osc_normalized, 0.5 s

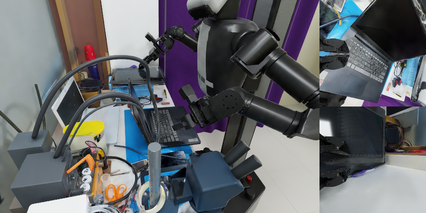R 360 -471 176, 71 -19 -68, -16 -98 10, 33. L 252 144 104, 35 -60 -72, -86 -50 0, 0. Camera 439 832 665, -14 -83 -53, -99 17 0

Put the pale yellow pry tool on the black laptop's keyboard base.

[-0.343, 0.056, 0.157, -0.003, -0.033, 0.289, 0.26, 0.000, 0.000, 0.000, 0.000, 0.000, 0.000, 1.00]
